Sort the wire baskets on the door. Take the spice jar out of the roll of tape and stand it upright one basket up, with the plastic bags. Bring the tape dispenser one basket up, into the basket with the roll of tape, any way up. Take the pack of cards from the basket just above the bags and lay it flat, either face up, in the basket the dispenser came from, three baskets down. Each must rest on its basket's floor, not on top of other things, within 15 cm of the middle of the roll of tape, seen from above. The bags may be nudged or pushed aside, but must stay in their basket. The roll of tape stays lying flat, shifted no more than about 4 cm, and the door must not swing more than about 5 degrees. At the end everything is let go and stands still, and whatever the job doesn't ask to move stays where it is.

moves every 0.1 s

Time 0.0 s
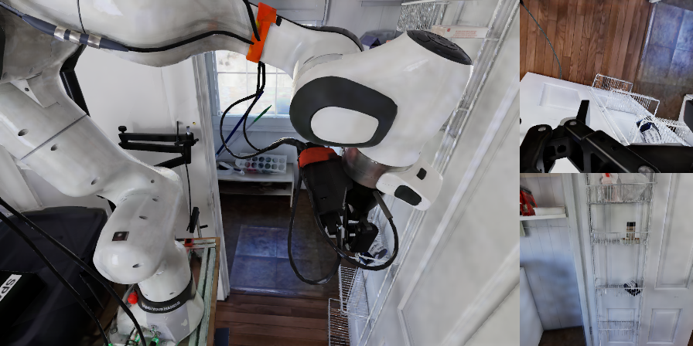C532 R539594342492597524491475596089e426506335

R508498512498504498500
R517496525496507496500
R519495528495508495500
R523494535495510494500
R526493538495512493500
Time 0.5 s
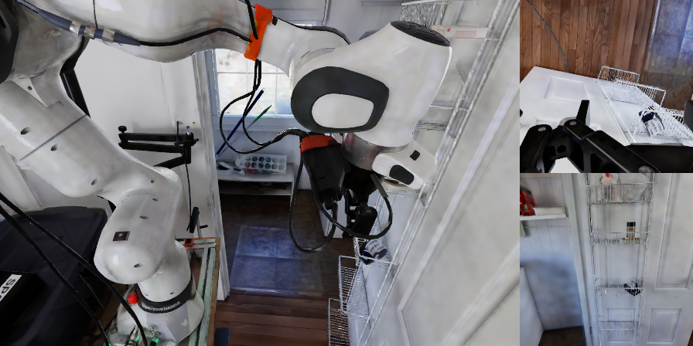C532 R544593350498598519497481598089e427506336

R529493540495513492500
R523495531496510494500
R524495532496510494500
R527494533496512494500
R531492537495513493500
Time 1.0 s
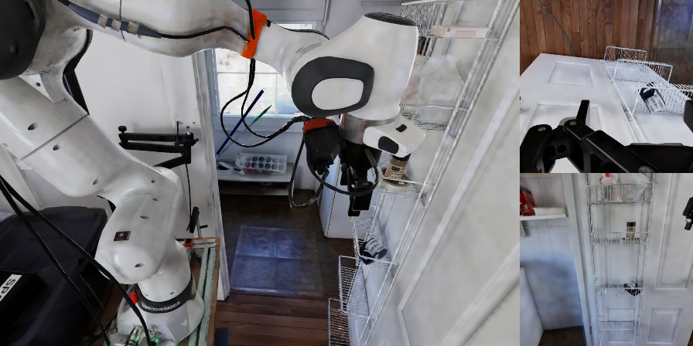C532 R552591362507599512508487599089e428505339

R525494530495510495500
R526494530494510494500
R528494530493511494500
R532493534493513493500
R526494526494510494500
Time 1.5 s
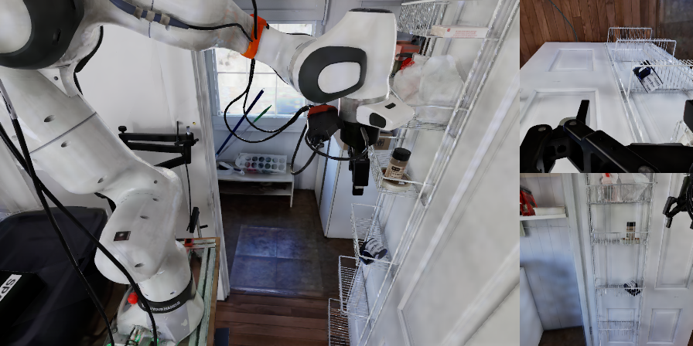C532 R559589376515599504520493598089e433504343

R528494527494510492500
R530493527493511489500
R530493528492511488500
R531493533491510484500
R532493535490510481500
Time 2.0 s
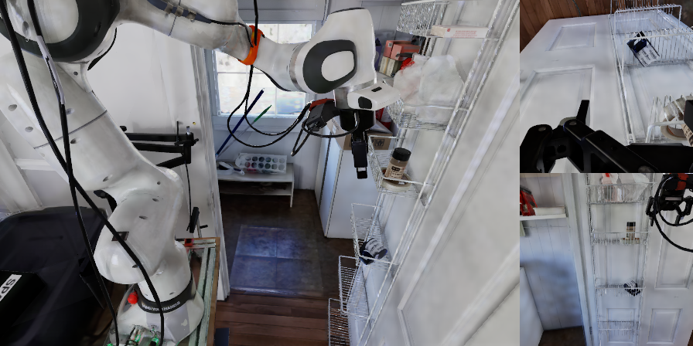C532 R567587386527596494530498595089e438503346

R531493534489509478500
R529493534489508477500
R527493531490507476495
R526493529490506475495
R525493527491505475495
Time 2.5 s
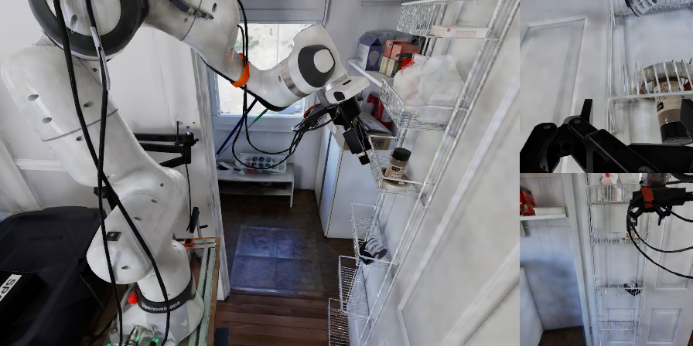C532 R576584400554580475539503592084e442504353

R524493527491504475500
R523494526491503475500
R522494524492503477500
R517495516494503483500
R516494514495503485500
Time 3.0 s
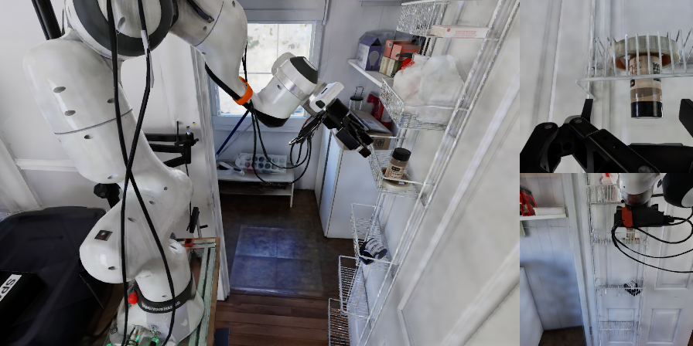C532 R581583409573558465542502591083e449504357

R515493512495503486500
R514493512495503487500
R512496512497502489500
R511497511498502491500
R511497509498501491500
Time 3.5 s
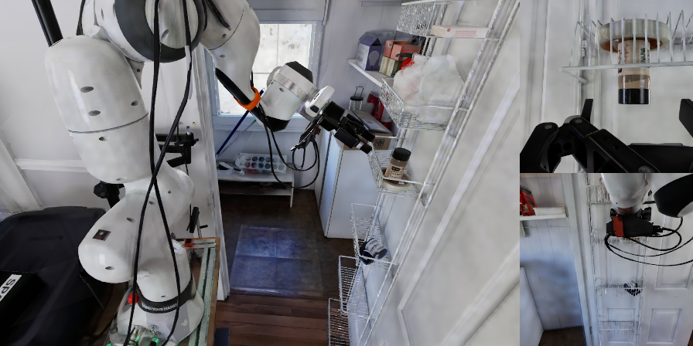C532 R584582412580545460544501590083e457505356

R511496509497501491500
R510497510497501491500
R507498508498501493500
R505499507499501496500
R504498505
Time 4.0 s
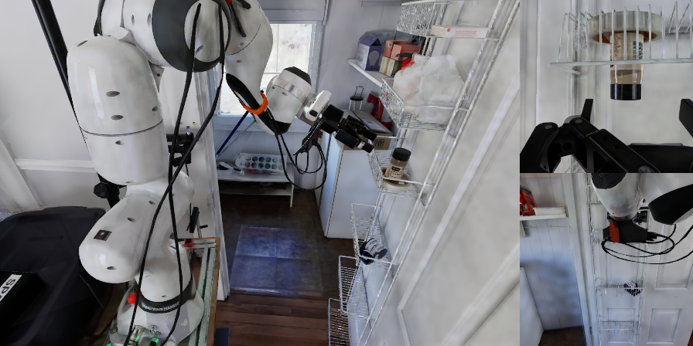C532 R586582415583536458545500589083e466506355

R503496503
R502496503
R501496502
R501497502
hold
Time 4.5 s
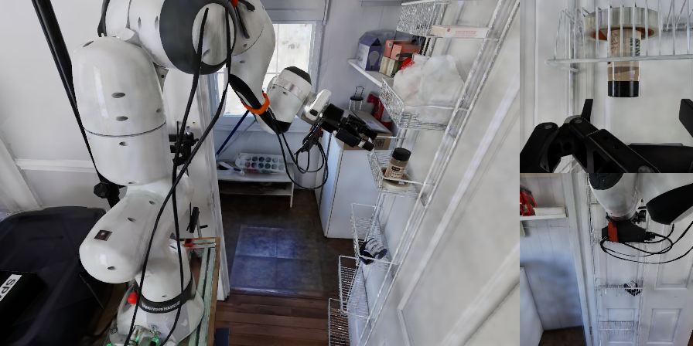C532 R587581415583535458545500589083e468506355

hold
hold
hold
hold
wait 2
R510505494
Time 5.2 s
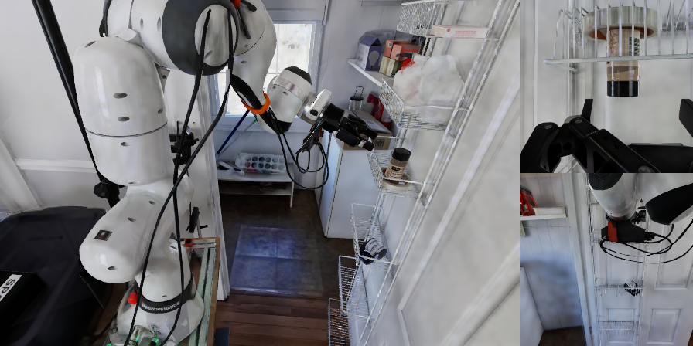C532 R587581415584535457545500589083e469506355

R521510488
R532516482
R540521478
R532518484
R530518486
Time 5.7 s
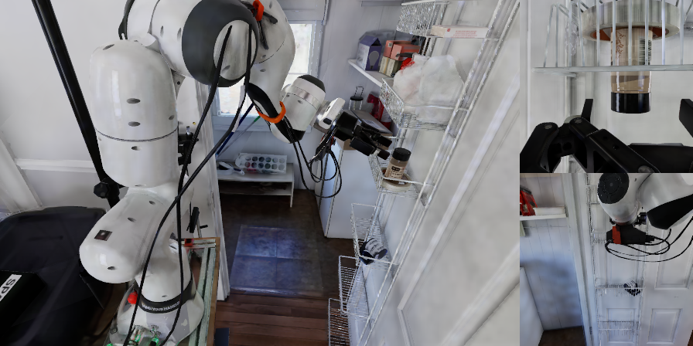C532 R596584410584533457546500589083e476508353

R529516488
R522511491
R516508493
R509505497
R505502499
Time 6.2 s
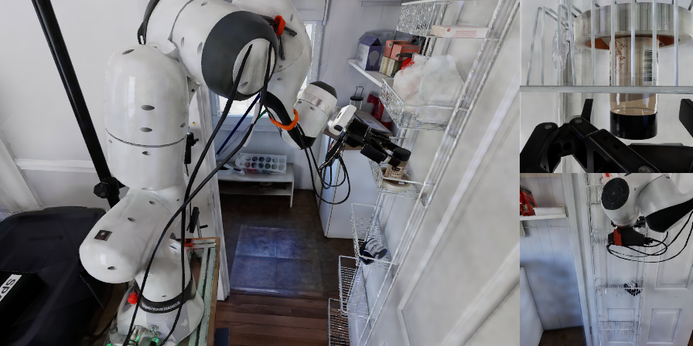C532 R603589407583534457546500589083e483511351

R503501499501499500460
R502500499501499500460
R502501499501499500460
R502501499501499501460
R501500499500499500460
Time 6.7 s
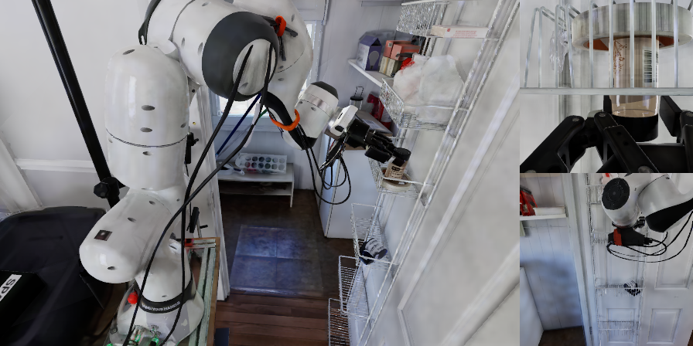C532 R604589407583535457546500589047e483511350

R500499500500499500460
R499499500500500500460
R499499500500500500460
R499499500500500500460
hold
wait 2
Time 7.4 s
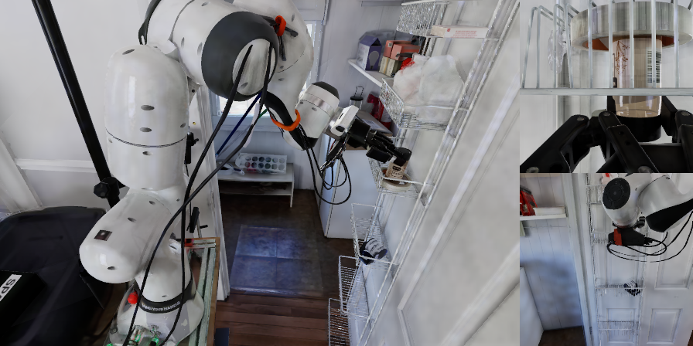C532 R604589407584535458546499589044e482511351

hold
R495480501498499498490
R492461501496499495490
R488448501495499493490
R484443500494499493490
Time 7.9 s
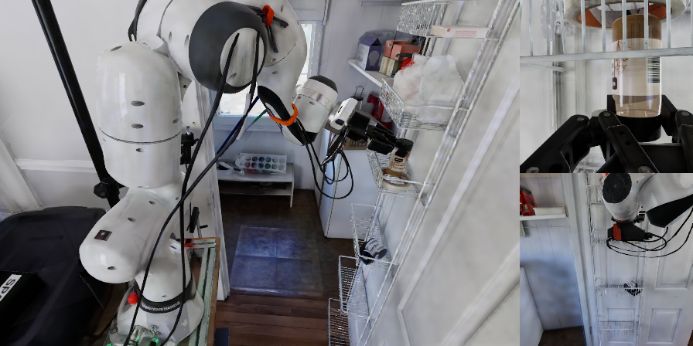C532 R604580408586531459544498590044e477509352

R477452501494499495490
R471463501495499497490
R463477501496500500490
R457487500498500503490
R451493500499499504490
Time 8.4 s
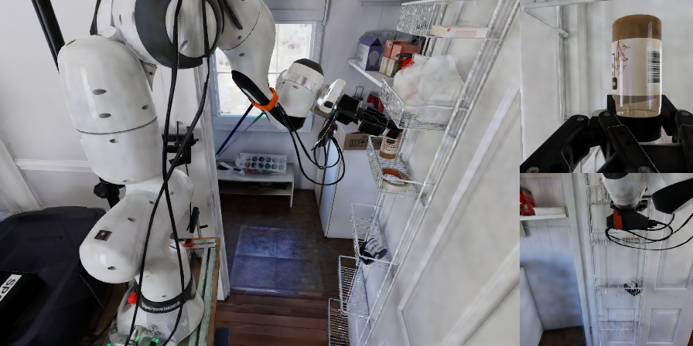C532 R594570411587529461542497591044e462505355

R447496500499498505490
R458496497498499503490
R460487493497498502490
R461481491498496502490
R466466487498493502490
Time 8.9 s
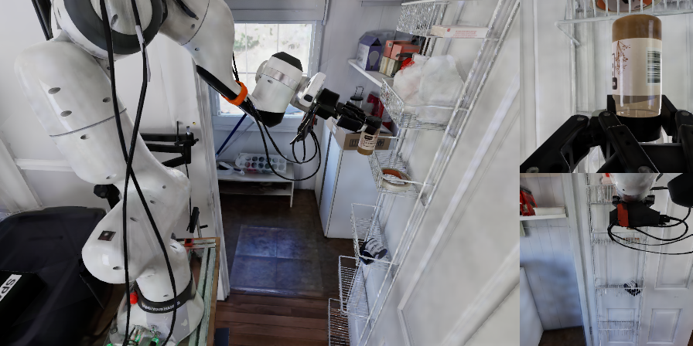C532 R580567413588535466537497593044e441505357

R469450484497491501490
R476435480497489499490
R482427478497488499490
R488426477496486499490
R493428477496486499490
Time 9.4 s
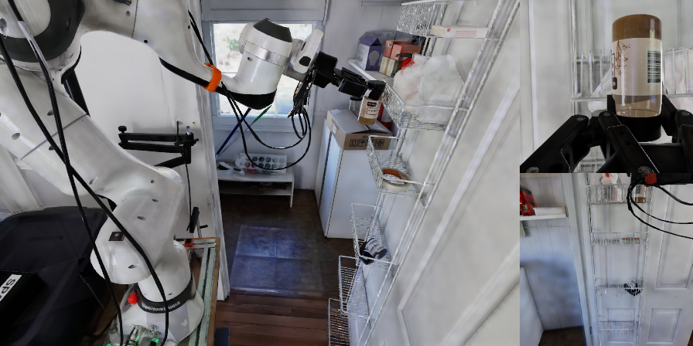C532 R575540408593532481522497598044e421508351

R497434478496485500490
R500439481496486501490
R501464488496490502490
R502485496496494503490
R503502503496497503490
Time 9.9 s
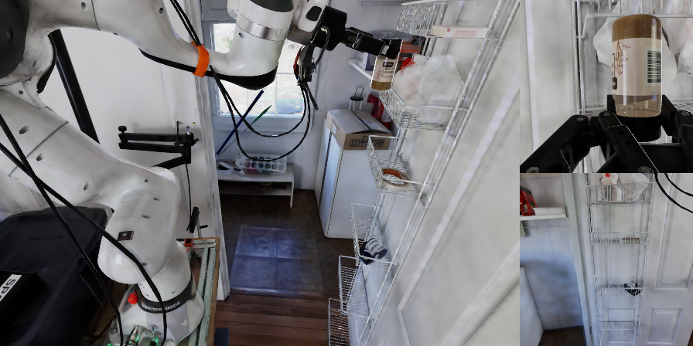C532 R573519401596529493508497600044e414510343

R504509506497498504490
R504510505497499504490
R505511503497500504490
R505510503497500503490
R504507502
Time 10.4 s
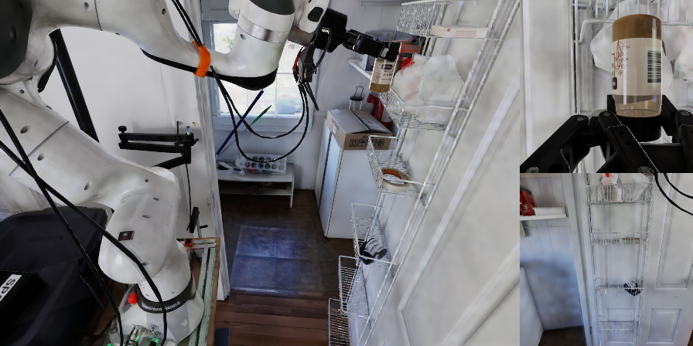C532 R574521402595531494506499600044e415510342

R503503501
hold
R500497500
R499496500
R499497499
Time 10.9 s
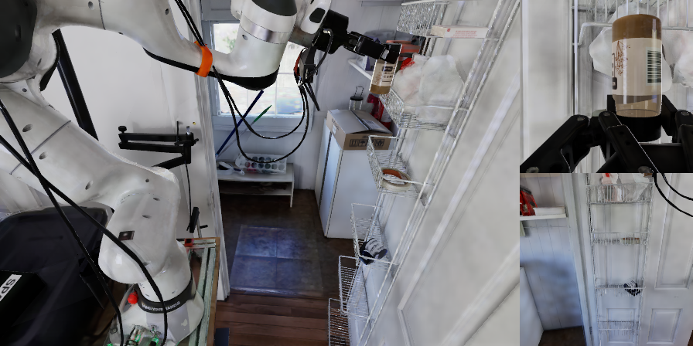C532 R574522403595532494507500600044e416509343

hold
hold
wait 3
R515500497
R529500494
R529500494
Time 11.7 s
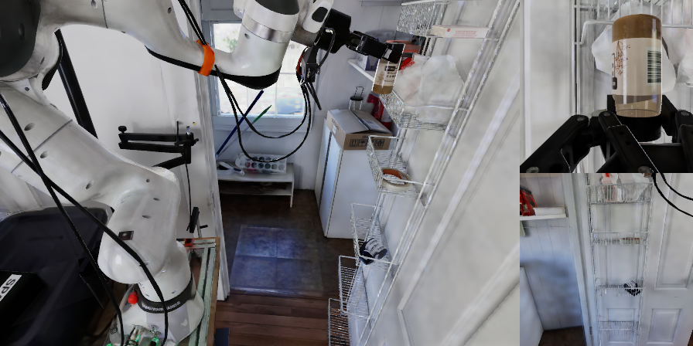C532 R576522402595532493508500600044e417509343

R540499494
R546498495
R546497496500498498490
R543497497501497498490
R537497499501497498490
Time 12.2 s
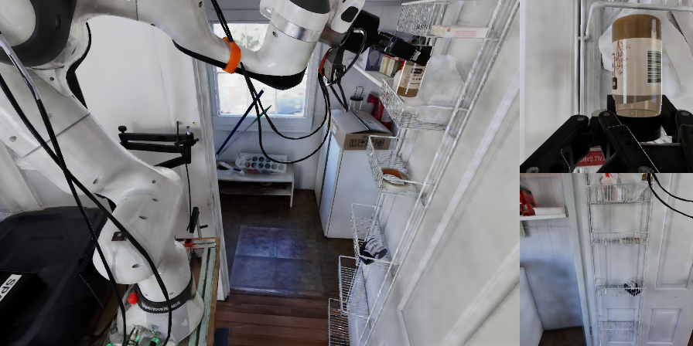C532 R590522398594533491509501600044e428505346

R529500501501497498490
R522502502501498498490
R514509503501498497490
R509514503501498497490
R505522503502498497490
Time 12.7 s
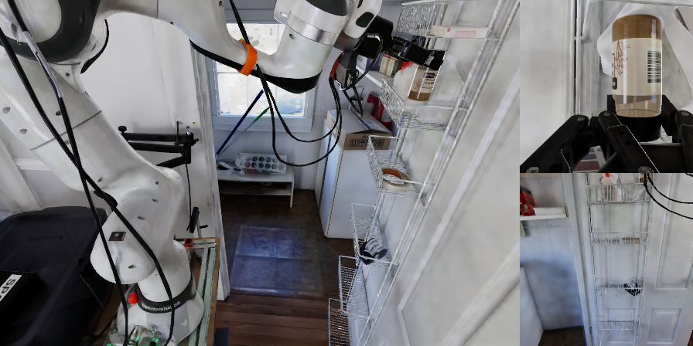C532 R596525398594533491509502600044e434504348

R502527503502498498490
R500530501502498499490
R499526500
R498522500
R497519500
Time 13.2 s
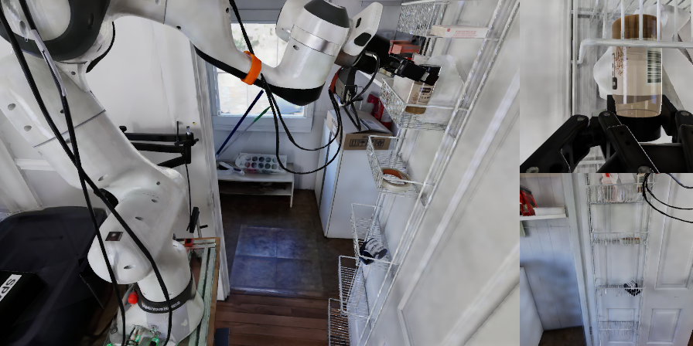C532 R597533398594533491509501600044e436504349

R497517500501498498490
R497517500
R497516499
R497516499
R498513499
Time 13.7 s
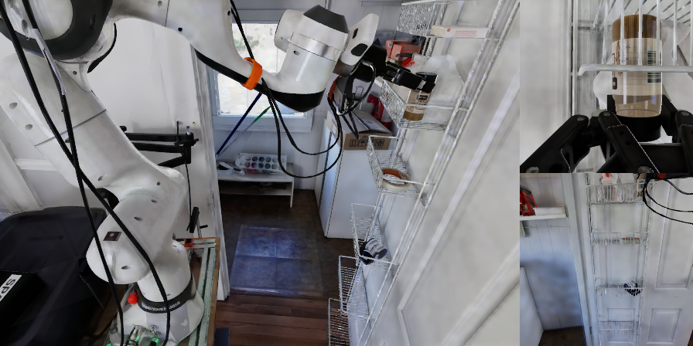C532 R596537398594532491509502600044e436504350

R498512500
R498511500
R498510500502498500522
R497509500502498500522
R497507500502498499522
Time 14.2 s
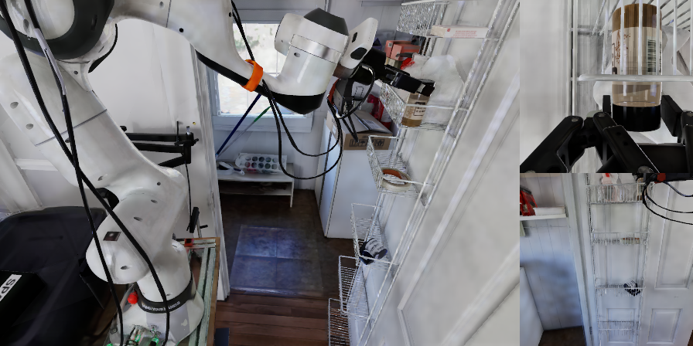C532 R597538398594532491509501600056e436504350

R497507500502498499514
R497507500501498499505
R497507499
R497507498
R497506498
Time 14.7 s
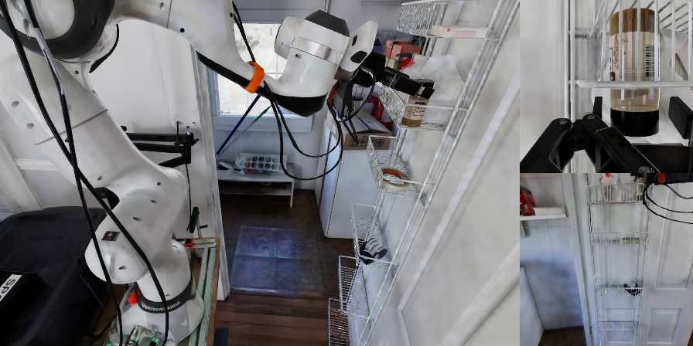C532 R597539399595531493508500600066e436504350

R497503498
R497500499
R498498500
R499498500
hold
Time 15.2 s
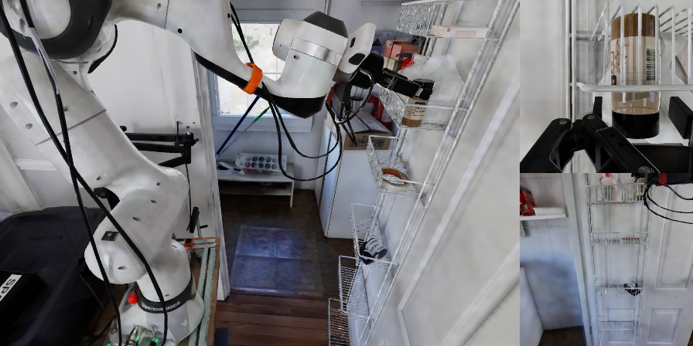C532 R596539399595531493507500600066e435504351

hold
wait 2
R487496501500500502500
R473490502
R466488503
R456490502499500504500
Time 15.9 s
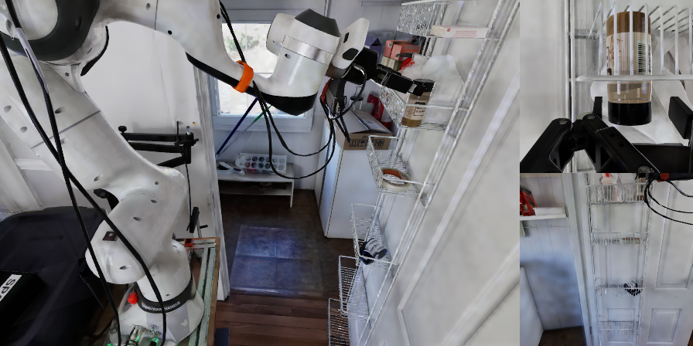C532 R591537400595532494507499600066e430505350

R450494499499501505500
R453510495498501507500
R458524493498500508500
R471539491498499510500
R482549490498498511500
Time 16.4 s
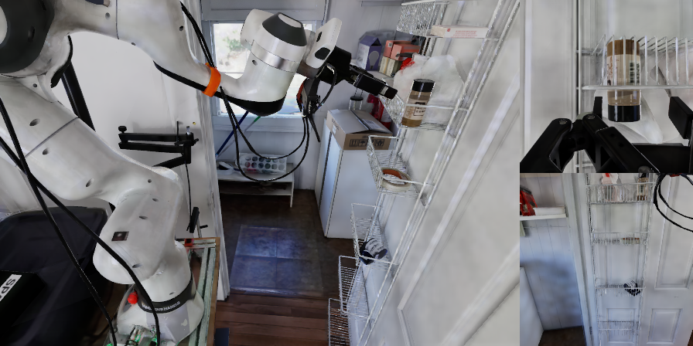C532 R578540400593536494507500600066e418508346

R490548492499498510500
R495549495499497510500
R499549498500496510500
R502550499501495510500
R504540500501496508500
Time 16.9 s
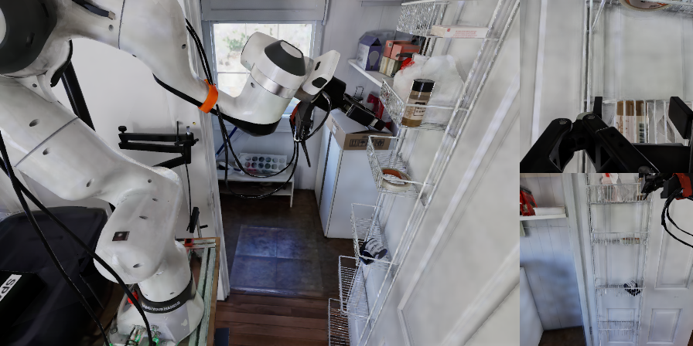C532 R575559397588547495505502600066e419508346

R506540500501496508500
R507542500500496509500
R507547500501496509500
R507539501501496508500
R507541500501496508505
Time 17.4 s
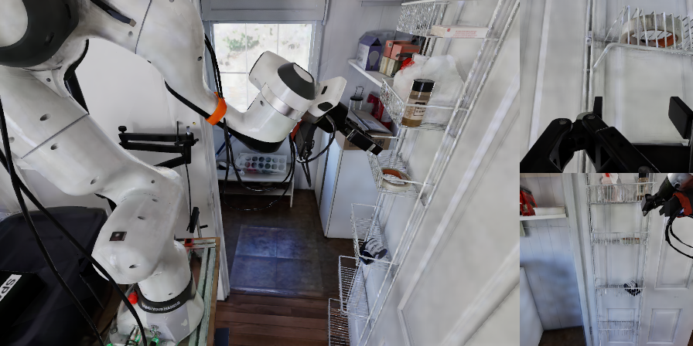C532 R576574395584555497502503600067e426506347

R507543500501496509505
R507548500501496509500
R506540501501497508500
R506541502501496508500
R506543503501496508500
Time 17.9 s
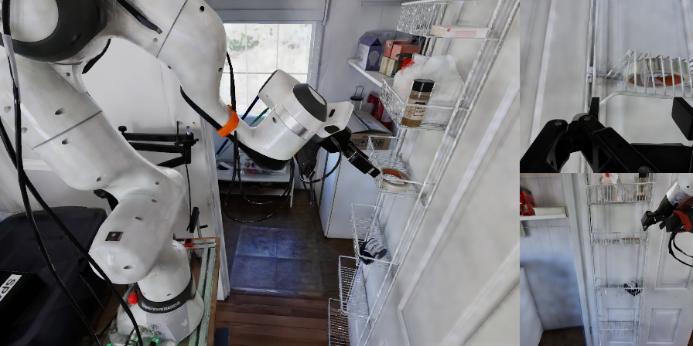C532 R576589393578562500498503600072e435504348

R506547502501496509500
R506539503501497508500
R507540504501496508500
R509541505501496508500
R510545505501495508500
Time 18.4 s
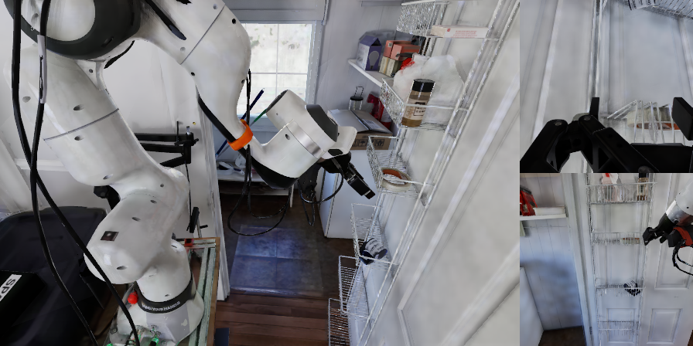C532 R576605391572569501495503600072e445503349

R511536506502496506500
R513538508502495507500
R515540509502495507500
R515545509501494507500
R514536509502495506500
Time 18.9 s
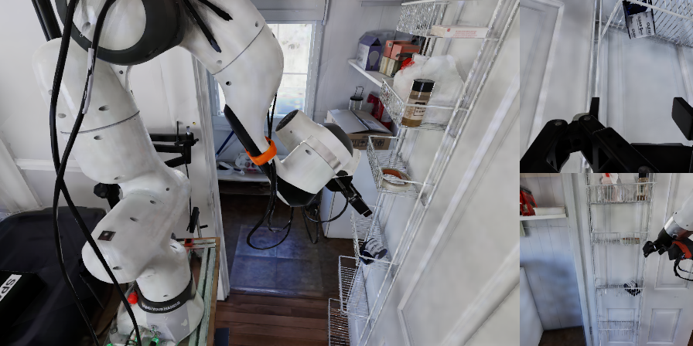C532 R576618390567574504491503600072e458503347

R517539510502494505500
R519541511502493505500
R521545511501492505500
R525549513501491506500
R528551514501490506500
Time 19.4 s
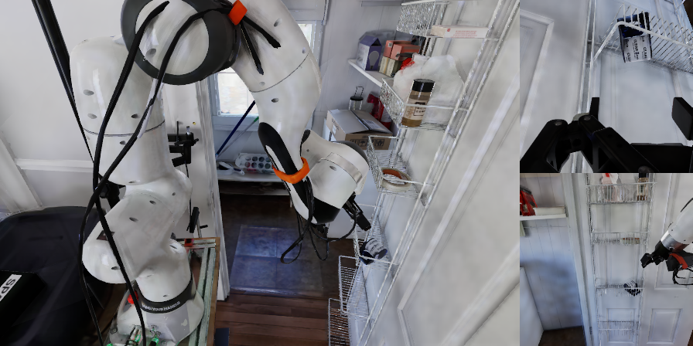C532 R579634391561579509482502598072e476508344

R530550515501490505500
R533550518501489504500
R534547520501489503500
R533542521501489503500
R528533519501491502500
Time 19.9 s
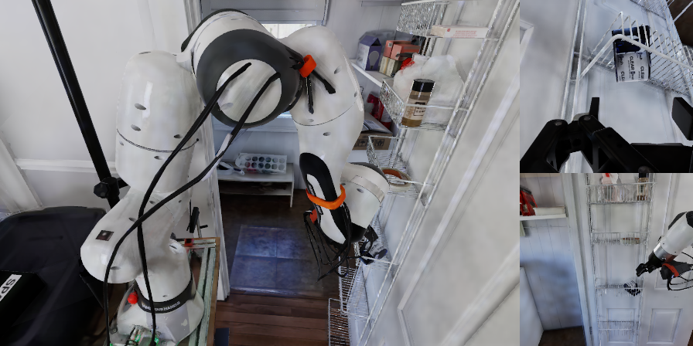C532 R587649394556582516471501596072e494517340

R525527519501491502500
R522522517500491501500
R520519516499491501500
R518518514499492500500
R515517512499493500500
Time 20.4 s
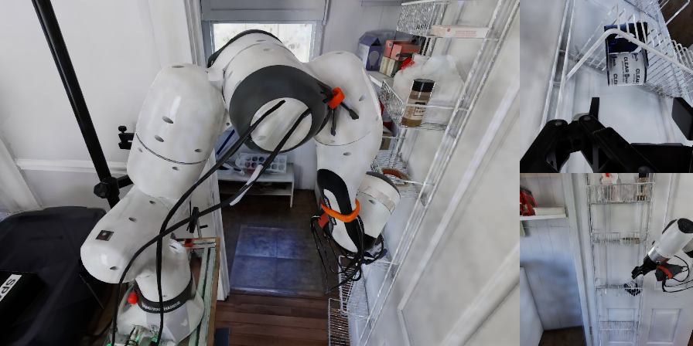C532 R592654398553582520465499594072e503523339

R514516511499493500500
R512515511498493500500
R512515510498493500500
R512515510498494501500
R510514509498495501500
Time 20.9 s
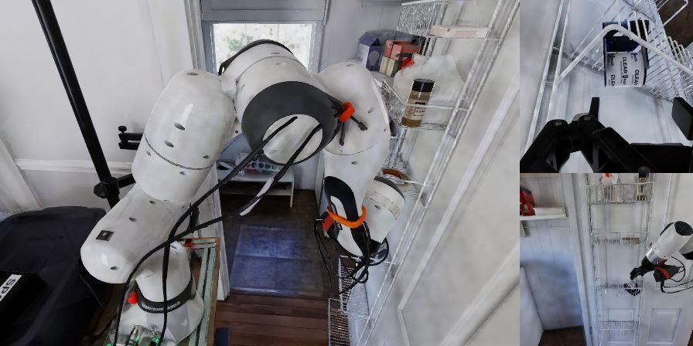C532 R595657399552582523461499592072e506527338

R509512508498496500500
R507510508498497500500
R506509507498497500500
R505508506498497500500
R505508506
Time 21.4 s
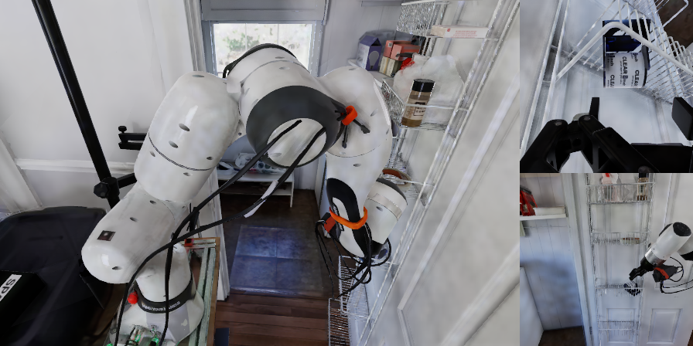C532 R596658400551583523459500591072e507528339

R504507505
R503506504
R501503502
hold
hold
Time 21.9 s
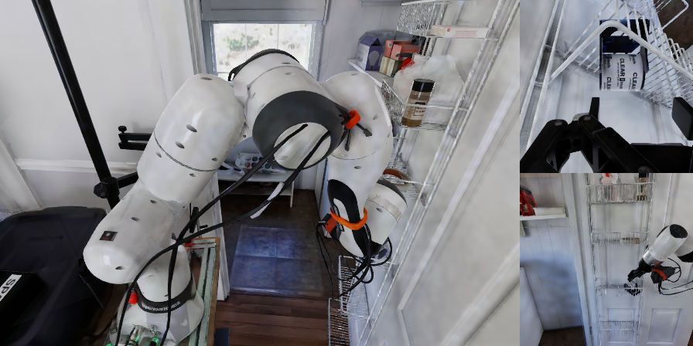C532 R597660402551583523457501590072e509530340

R500498498
R500498499
R499498499
R499498499
R499498499
R499499499
R499499499
R499499499
R505508501
R512518503500501500500
R519530505
R526541507500502500500
R528545509
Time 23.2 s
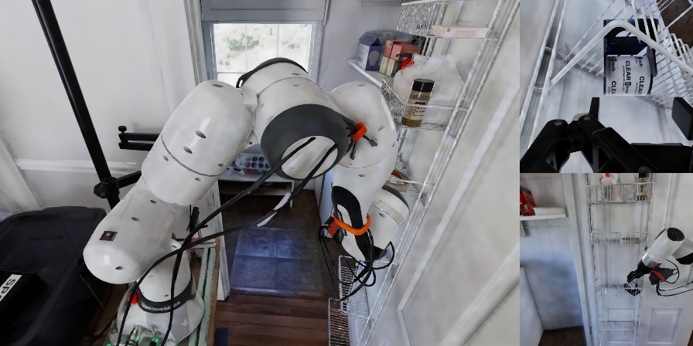C532 R600665402551583523458500591071e513534340

R528545511
R522535511
R517524510
R512514507
R510508506
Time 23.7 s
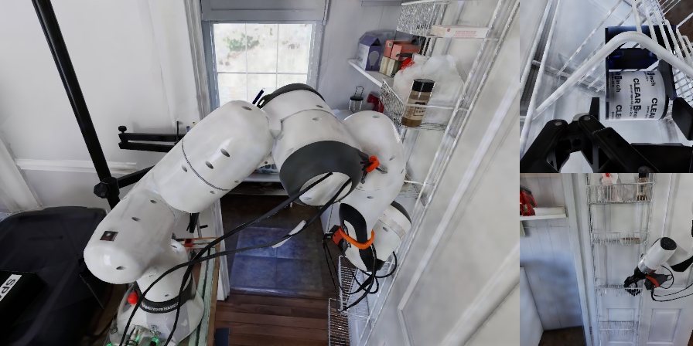C532 R605674404550584523459499591071e519543340

R508505504499502498460
R506504504499502498460
R505505504499502498460
R504505503499502499460
R503506503500501499460
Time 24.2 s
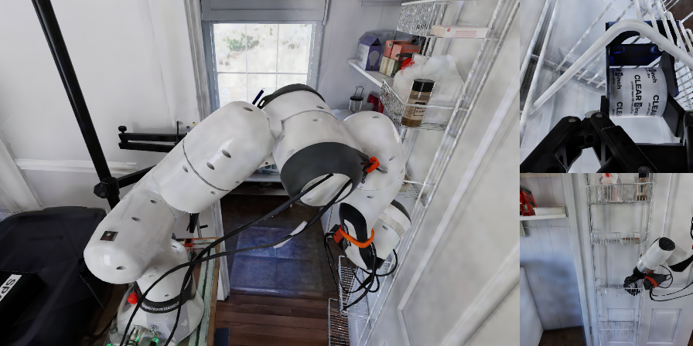C532 R606674404551583522459501591055e519544340

R502506502500501500460
R501506501500501500460
R500506500
R499506500
R499506499
R499505499
R500497499502502496490
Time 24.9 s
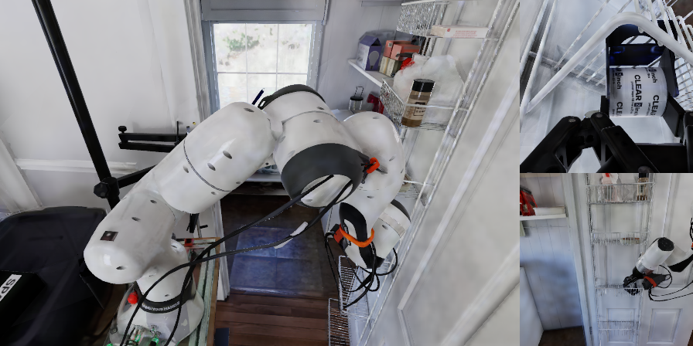C532 R607674405552582522460501592055e519544340

R501489499504504492490
R502481498505506488490
R501474496506507487490
R498465493506508486490
R496458492505508485490
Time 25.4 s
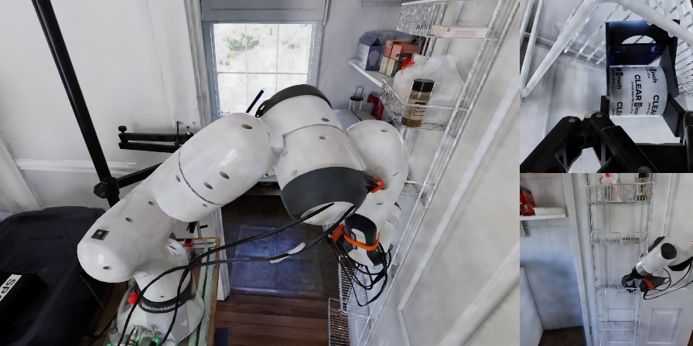C532 R610670406565573522467501594055e519544333

R491452491504509486490
R488445489502510486490
R479440489501510487490
R471437490500511488490
R459444493499510491490
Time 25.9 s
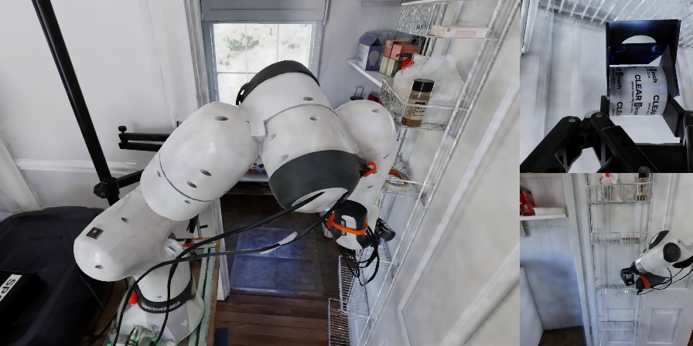C532 R609654408578560517480498598055e513535331

R450453495498510495490
R447462495497509497490
R448465497497509498490
R450465499497510498490
R452464502497510498490
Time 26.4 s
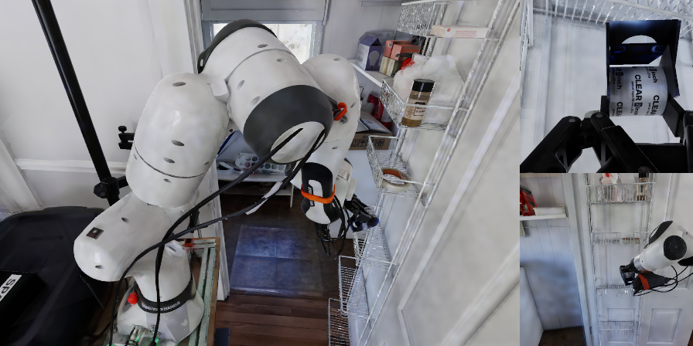C532 R593644413580560508491498600055e501522337

R456454508497511498490
R459444512497512498490
R469430515497512498490
R477420515496511497490
R486414513496510496490
